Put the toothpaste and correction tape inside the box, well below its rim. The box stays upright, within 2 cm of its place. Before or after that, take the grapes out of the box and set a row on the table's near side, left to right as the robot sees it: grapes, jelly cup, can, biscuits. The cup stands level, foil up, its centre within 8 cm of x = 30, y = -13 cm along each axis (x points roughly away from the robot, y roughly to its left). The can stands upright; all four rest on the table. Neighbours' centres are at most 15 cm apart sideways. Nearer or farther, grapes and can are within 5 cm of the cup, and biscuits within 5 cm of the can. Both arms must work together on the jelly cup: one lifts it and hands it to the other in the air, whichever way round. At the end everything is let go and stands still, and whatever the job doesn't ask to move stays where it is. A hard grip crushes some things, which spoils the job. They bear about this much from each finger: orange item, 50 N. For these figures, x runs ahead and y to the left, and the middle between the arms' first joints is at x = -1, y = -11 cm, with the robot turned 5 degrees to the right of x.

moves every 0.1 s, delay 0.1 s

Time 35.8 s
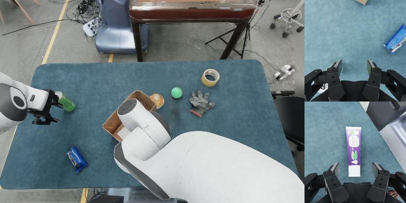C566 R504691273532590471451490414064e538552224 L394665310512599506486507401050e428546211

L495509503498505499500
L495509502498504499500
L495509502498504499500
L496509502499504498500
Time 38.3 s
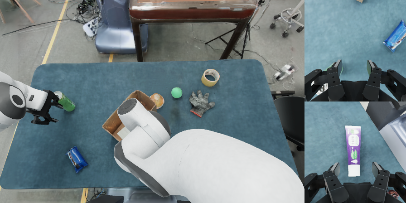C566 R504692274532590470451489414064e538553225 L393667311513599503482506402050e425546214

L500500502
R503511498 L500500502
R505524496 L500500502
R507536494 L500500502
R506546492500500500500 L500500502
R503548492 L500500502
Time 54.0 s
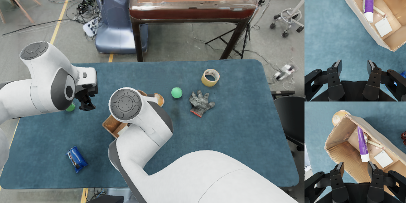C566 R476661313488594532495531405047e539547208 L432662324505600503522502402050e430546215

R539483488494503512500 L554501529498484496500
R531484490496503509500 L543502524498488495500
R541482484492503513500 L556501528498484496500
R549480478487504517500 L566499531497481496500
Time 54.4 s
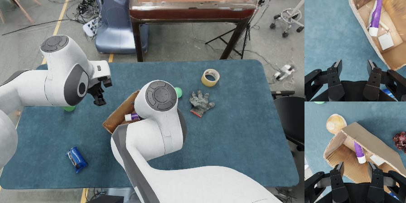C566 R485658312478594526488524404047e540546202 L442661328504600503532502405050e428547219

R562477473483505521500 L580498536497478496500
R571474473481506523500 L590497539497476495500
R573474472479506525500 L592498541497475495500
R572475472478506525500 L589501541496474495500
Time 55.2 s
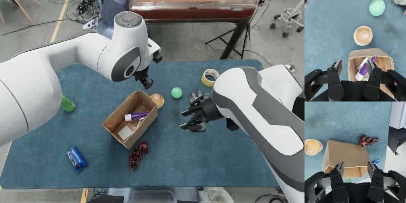C566 R527647296437577494476473407047e550545194 L486658343501600503571501430050e427557243

R569486488474502523500 L551571521496463499524
R569491490473500520500 L534581513496466500512
R564497491475498517500 L518576508497472499517
R558499491477496514500 L509567506499476499508
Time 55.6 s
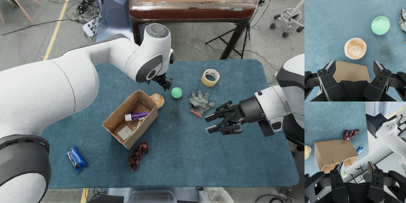C566 R548638289417553482483444419047e558547206 L500678346499600499592501461075e434569257

R546501493481495510500 L505552505501482498510
R537501493485495507500 L504540504502486498500
R525501495489495503500 L506525503502490498500
R516501495493495500500 L507516502502493499500
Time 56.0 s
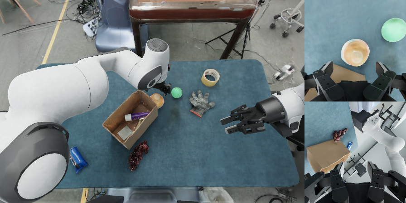C566 R559638288411539475490432427047e564550218 L499690346499600498596500474084e436574261

R510501495495495498500 L509510502502495499500
R508501495496495497500 L509509502502496498500
R508501494496496497500 L509509502501497498500
R507502494496496497500 L508509503501497498500
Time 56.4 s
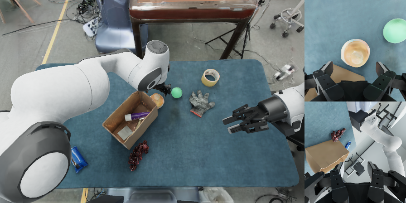C566 R560638288412539474491431428047e565551220 L499690346499600498597501475084e436574261

R506502496496497498500 L507509502
R504502499497498499500 L505509501
R502502500 L504507501
R501502501 L502504501
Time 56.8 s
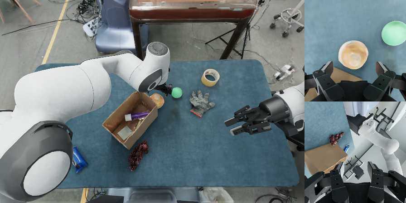C566 R561638287413539470492430429047e565552221 L501692346500600499597500477084e436575262

hold
L500498502
L500497503
L500497502
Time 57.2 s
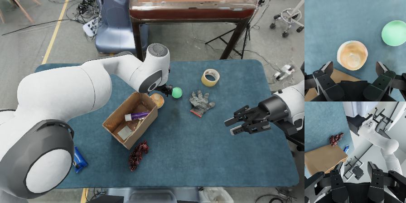C566 R561638287413539469493429430047e566552222 L501693346501600499597499478084e436576262

L500497501
L499499500
hold
hold
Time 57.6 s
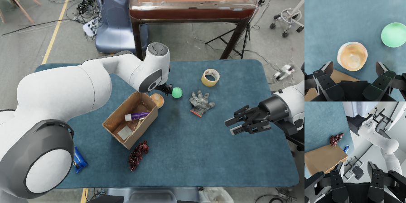C566 R561638287413539469493429430047e566552222 L501693347501600500597499478084e437576263

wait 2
L497512498
L495525498
L496537497
L498545498
L501544498
L503539499
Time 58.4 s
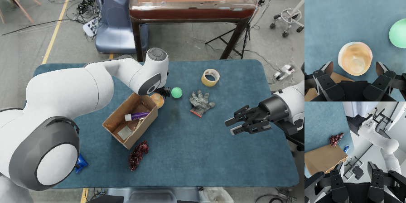C566 R561638287413539469493429430047e566552222 L499701347499600498597500477084e437579265

L503524501
L504511502
L503502504
L503498505
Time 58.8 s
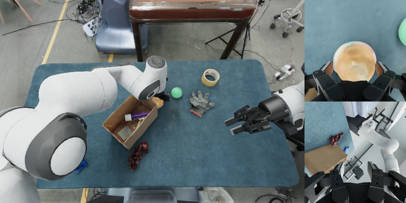C566 R561638287413539469493429430047e566552222 L499710345500600497597500476084e438583268

L503498505
L502499504
L502499502
hold
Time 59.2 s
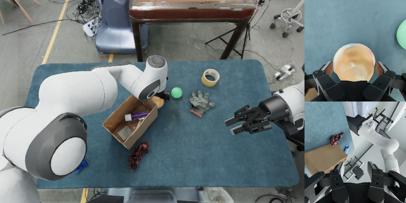C566 R561638287413539469492429430047e565552222 L500709346500600499597499477084e438583267

L500500500501500500460
L500500500500500501460
L499500499500500501460
L499500499500500500460
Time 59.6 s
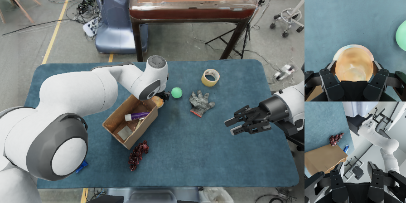C566 R561638287413539469493429430047e565552222 L500709347500600500597499477062e439583267

L499502498499500500460
L499502498499500500460
L499502498499500500460
L499502498
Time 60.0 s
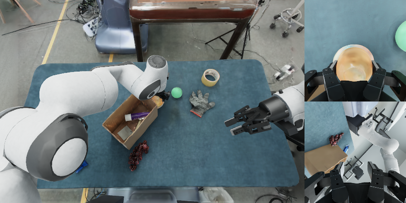C566 R561638287413539469493429430047e565552221 L500709347500600500597500477062e438583267

L499502498
L499502498
L499502498
L499502498
L499502498
L499502498
L499502498
L499502498
L499502498
L499502498
L499502498
L500488499499499499490
L501475500498499498490
L505453503494496492490
L510430507491493487490
L515409512489491481490
L517398513488490479490
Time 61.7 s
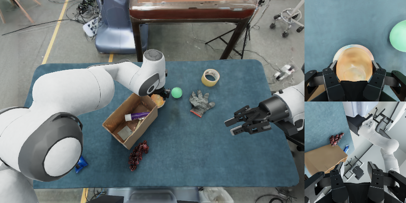C566 R561638287413539469492429430047e565552221 L502699347510599490598488487062e435581266

L521396505486489477490
L525400496484489476490
R488499506 L531414477482489476490
R476498512 L535425462481490476490
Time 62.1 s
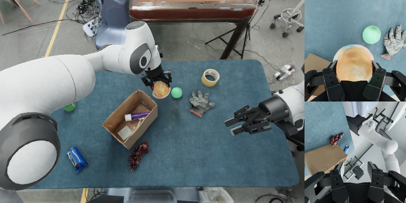C566 R561638287413539469492429430047e565552221 L507676347532592478595468503062e429576264

R456496522 L529442443480491477490
R441494529 L521454430480491479490
R429494533 L501463421480491480490
R424494533 L484466417481492482490
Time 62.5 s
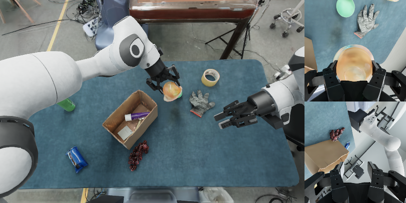C566 R550637293413539470492429430047e563552222 L517660333557573463582448524062e423572260

R426495530499500499512 L468469421482493485490
R431496527499501500512 L459471426483493487490
R441499520500501500523 L460476438486494490490
R450501515500501500513 L464479447489495492490
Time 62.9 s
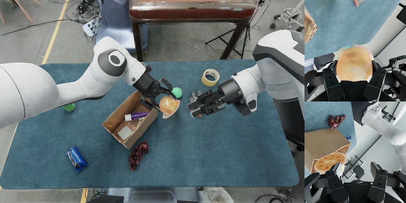C566 R524636304414540469492429430060e557551223 L509651310574547452567442546062e414562248

R462503508500501501525 L473484459493496494490
R470504504499501501513 L481486467496497496490
R482502501499501501512 L490489479499498498490
R491501501 L497491487
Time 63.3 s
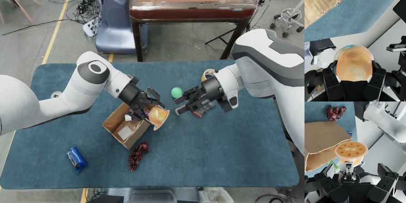C566 R515638305414540469492429430084e555551224 L502649301578538450562443553062e413557241

R496499501 L501492493
R497498502 L502491495503500500490
R497498502 L502492496504500500490
R497498502 L501492496504499500490
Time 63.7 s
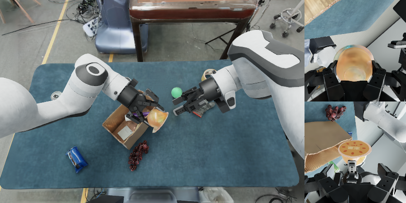C566 R514638305414540469492429430085e555551224 L501648299578537450562443554062e413556239

R498498501 L500493496503499501490
L499496496
L498498497
hold
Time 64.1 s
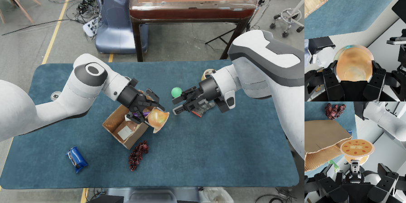C566 R513638306413539470492429430085e555551224 L501647298578539451562442553062e415554237

hold
hold
L501500502
L501500502
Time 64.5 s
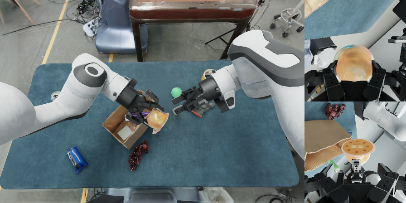C566 R513637305413539470492429430085e555551224 L501647298578540452562442553062e416553235

L501500502
L502500502
L502500502
L502500502
L502500502
L502500502
L501500502
L501499502
L501499503
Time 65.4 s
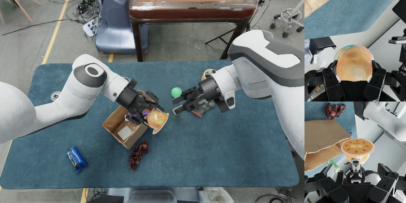C566 R513637305413539470492429430085e555551224 L501647297578539452562442553062e416554236

L501499503
L500499502
hold
hold
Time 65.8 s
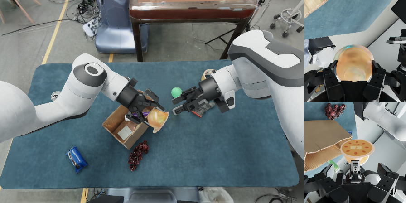C566 R513637305413539470492429430085e554551224 L501646298579538452561442553062e415554236

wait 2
R490505497
R481509493
R472514490
R466517488
R465517488
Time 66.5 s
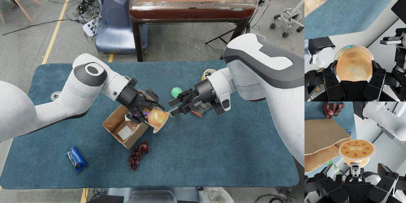C566 R509640304413538469493428431085e554551223 L501646298579538452561442553062e415554236

R467516488
R473513490
R477511491
R486507495
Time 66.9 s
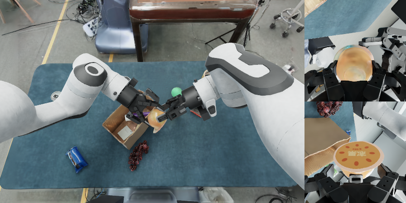C566 R498644300413539468492427432085e551551222 L501646298579539452561442553062e415554236

R493504498503501500500
R498502500503501500500
R500501501503500500500
R500501501503500500500
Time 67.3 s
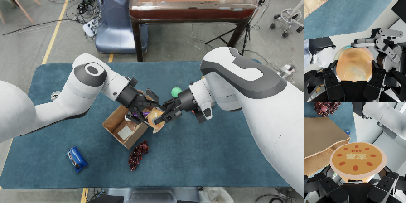C566 R496645299413539469492427432085e551550222 L501647298578539451562442553062e415554236

R500501502503500500500
R500502501503500500460
R499501500502500500460
R499501500501500500460
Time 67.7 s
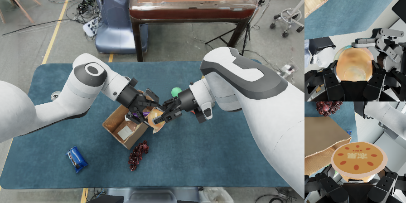C566 R496645299413539470492429431074e551550221 L501647298578539451562442553062e415554236

R499501500500500500460
R499501500500500500460 L502498499
R499501500500500500460 L502498499
R499501500500500500460 L502498499
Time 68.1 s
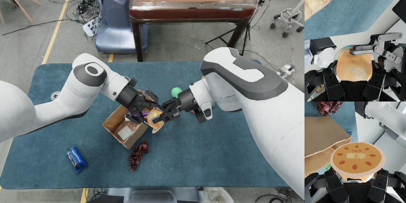C566 R496645299413540470491429430060e551550221 L501647298578539452562442553062e415554236

L502498499
L502498499
L502498499
L502498499
L502498499
L502498499
L502498499
L502498499
L502498499
L502498499
L502498499
L502498499
L502498499500500499521
L502499499500500499521
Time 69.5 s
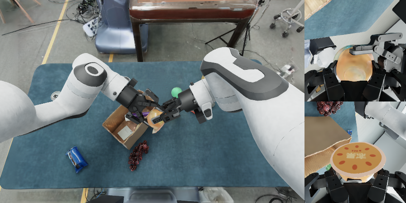C566 R496645299413540470491429430060e551550221 L501647298578539452562442553062e415554236

L501499499500500499521
L500500500501500500516
L497502502
R501499501 L496502503
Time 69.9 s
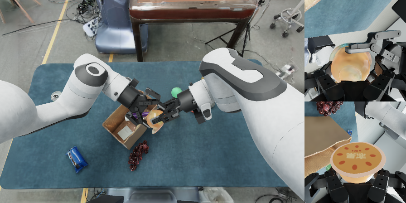C566 R496646299413540470491429430060e550550221 L502646297578538451561442554083e416554236

R502499501 L496503502
L496503502
L496503502
L496503502
L496503502
L497503502
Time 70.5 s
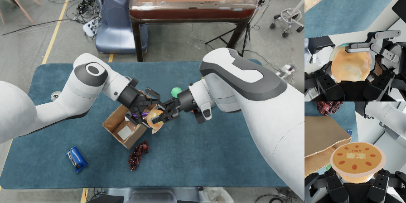C566 R496646299413540471491429430060e550550221 L502646298578539451562442553083e416554236

L497503501
L498503500
L499503499
L500503499
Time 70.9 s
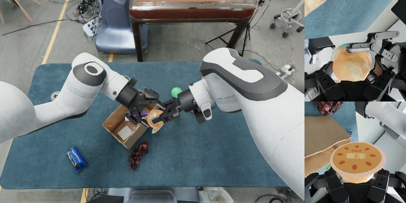C566 R496646299413540471491429430060e550550221 L501646299579539452561442553083e416554235

L500503498
L500503498
L500503498
L501502498
L501502499
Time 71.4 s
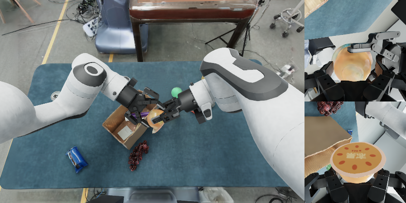C566 R496646299413540471491429430060e551550221 L501646298579539452561442553083e416554235

hold
hold
hold
hold
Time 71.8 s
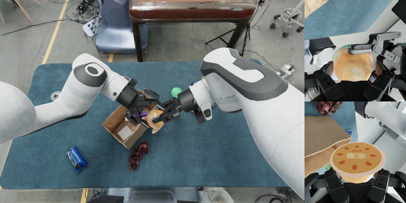C566 R496645299413540470491429430060e550550221 L501647298578540452562442553083e416554235

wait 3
L490494507
L479489514
L464480524
L451472531
L438472529502499508500
L431476523505499518500
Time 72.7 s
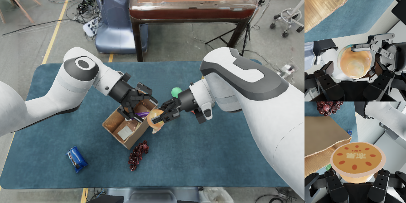C566 R496645299413540470491429430060e551550221 L490643305577543453563441551083e415553234

R501506497494503498490 L426488506508497529500
R502512493487506496490 L424496488511496536500
R504522487477511493490 L426502474513495539500
R506530481470515491490 L427507465513494539500
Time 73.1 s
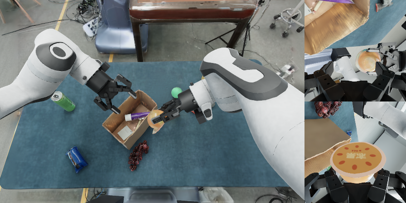C566 R496646299413540470488425435060e551550221 L471643309566563459575452546083e418550227

R507536477465519489490 L434510465513493535500
R508539476464521488490 L440513468513493531500
R507539476463522487490 L451512474511495524500
R506537477462522488490 L460510478509496518500
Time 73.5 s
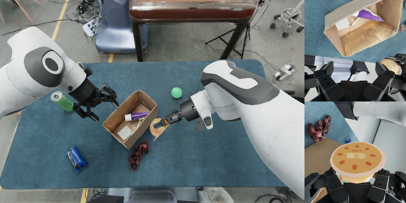C566 R499656292413539470471410468060e551551223 L453645301542586470585474546083e436546209

R506536478462523488490 L473507485505497511500
R505536479462523489490 L483503491503498505500e511502484
R505536480462524489490 L490501495
R505536480462524490490 L494500497
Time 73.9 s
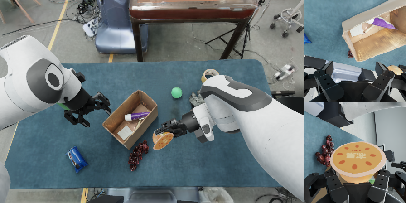C566 R502667284413539471455412517060e552551224 L446647297531592476587482547083e445547201

R505537480461524490490 L496500498
R504537480461524490490 L498500498
R504538481461524490490 L498500498
R503539482461524490490 L499500498
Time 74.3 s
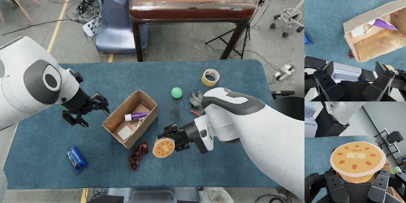C566 R504677278411538474454433558060e552553228 L445647297532592477586482547083e445547201

R501539484461524490490
R500540485461523490490
R498539488462522491490
R496538490464521492490
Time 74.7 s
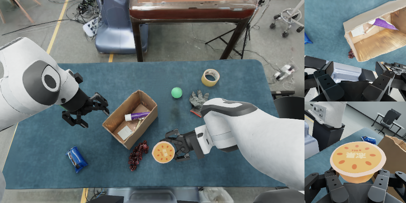C566 R505686274410537476462462584060e553556233 L445647297532592477586482547083e444547200

R494536494469519493490
R493535496473516493490
R494533499482512495490
R496531502489508497490
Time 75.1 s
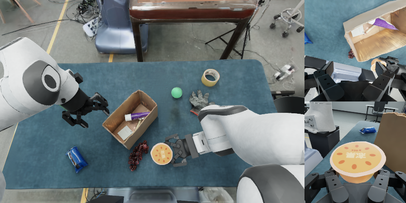C566 R504695271409536479475493596060e552561240 L445647297532592477586482547083e444547200

R497527504495506498490
R498524505497505498490
R498520504499504498490
R497517504500503499490
